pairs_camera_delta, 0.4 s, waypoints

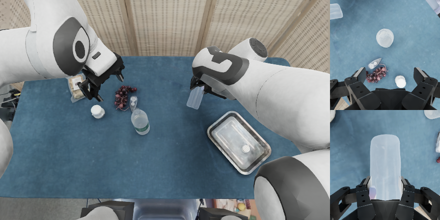R 145 -89 837, -35 26 90, -91 -30 -27, 49. L -176 -68 631, 13 46 88, -63 72 -28, 85. Camera 873, 0 -37 -93

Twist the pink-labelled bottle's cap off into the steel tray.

R: position x=-42 y=+31 z=-35 rotation rx=+14.7 ry=-5.5 rz=-19.4 grip=-40 | L: position x=+0 y=+0 z=+0
